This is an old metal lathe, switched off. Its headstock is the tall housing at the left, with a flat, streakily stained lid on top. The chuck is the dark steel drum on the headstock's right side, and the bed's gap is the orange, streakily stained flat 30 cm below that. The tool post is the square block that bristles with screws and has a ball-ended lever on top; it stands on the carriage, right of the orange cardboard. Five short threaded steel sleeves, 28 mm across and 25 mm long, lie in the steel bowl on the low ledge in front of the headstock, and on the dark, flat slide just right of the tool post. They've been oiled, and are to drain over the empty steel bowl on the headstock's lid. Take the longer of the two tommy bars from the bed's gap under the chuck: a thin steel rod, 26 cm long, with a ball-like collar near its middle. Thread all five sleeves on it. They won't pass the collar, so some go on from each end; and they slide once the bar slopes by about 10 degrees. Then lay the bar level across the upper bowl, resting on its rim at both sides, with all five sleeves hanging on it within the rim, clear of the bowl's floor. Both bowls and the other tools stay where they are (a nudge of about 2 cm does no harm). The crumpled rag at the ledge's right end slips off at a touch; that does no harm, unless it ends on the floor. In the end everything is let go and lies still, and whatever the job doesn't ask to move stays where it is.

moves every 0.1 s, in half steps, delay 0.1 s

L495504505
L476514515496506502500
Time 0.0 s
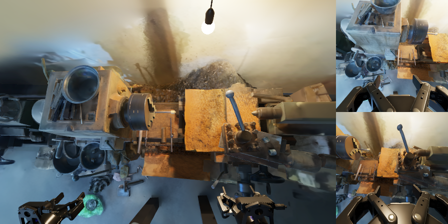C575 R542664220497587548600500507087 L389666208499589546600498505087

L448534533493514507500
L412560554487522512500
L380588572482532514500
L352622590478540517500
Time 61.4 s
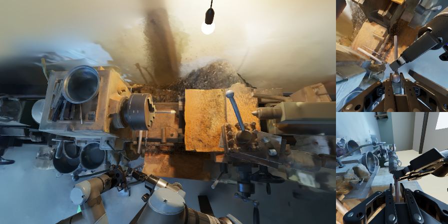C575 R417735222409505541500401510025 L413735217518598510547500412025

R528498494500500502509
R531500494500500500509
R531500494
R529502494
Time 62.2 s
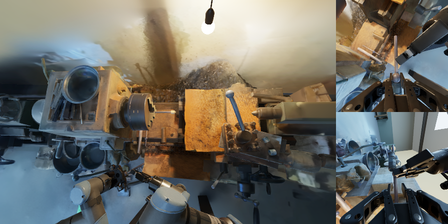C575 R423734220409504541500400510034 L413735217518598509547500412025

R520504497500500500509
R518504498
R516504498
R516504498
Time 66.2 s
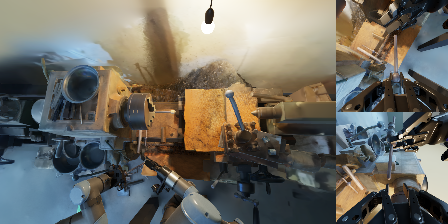C575 R441731242419524554482403516043 L413735217518598509547500412025

R622466601488524469500
R637464595486526468500
R652462585484526468500
R665462573482526468500
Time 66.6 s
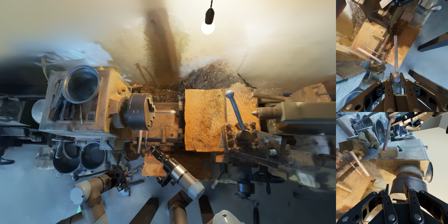C575 R456727254430537560471407523043 L413735217518598509547500412025

R677462560482526468500
R687460544480526468500
R695460527478526469500
R703462510476524469500
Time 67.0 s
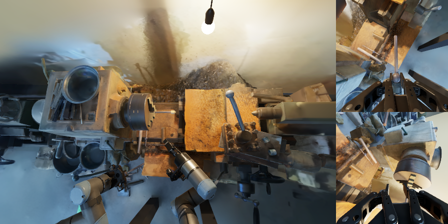C575 R477723262442551564462414534043 L413735217518598509547500412025

R706462489474524471500
R708464471472524473500
R705464451471524476500
R703466431471522476500
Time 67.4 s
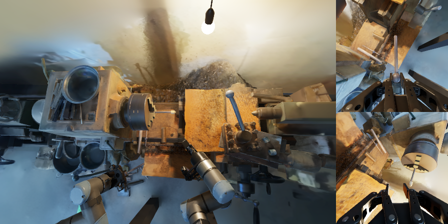C575 R502719260456564563457424548043 L413735217518598509547500412025

R697468414469522478500
R688470397469520480500
R679472384469520482500
R665476372470520486500
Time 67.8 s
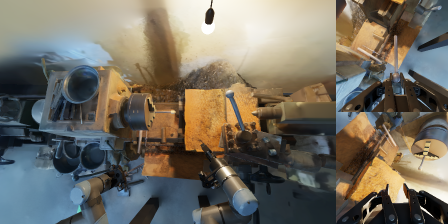C575 R526716250468576557455435561043 L413735217518598509547500412025

R651478361470518488500
R638482355470518490500
R624484351471516492500
R609488349473516493500
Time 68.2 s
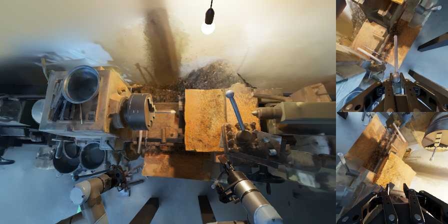C575 R544714234476584549457446572043 L413735217518598509547500412025

R596488350473514493500
R580490356475514495500
R567492362477512497500
R556494372480510499500
